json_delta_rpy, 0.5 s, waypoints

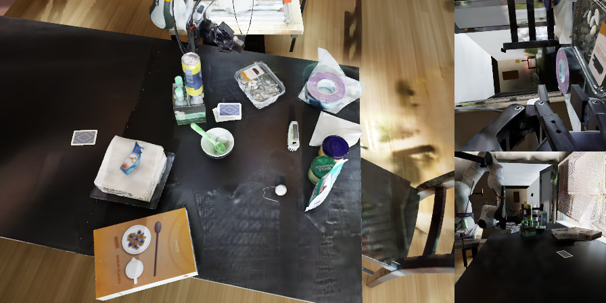R 328 7 152, 52 85 -7, -9 -3 -100, 30. Camera 1186 -33 950, -46 0 -89, -1 100 0

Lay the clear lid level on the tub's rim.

{"arm": {"position": {"x": -6.5, "y": 1.9, "z": 5.6}, "rotation": {"roll": 0.2, "pitch": 0.6, "yaw": 1.5}, "grip": 0.34}}
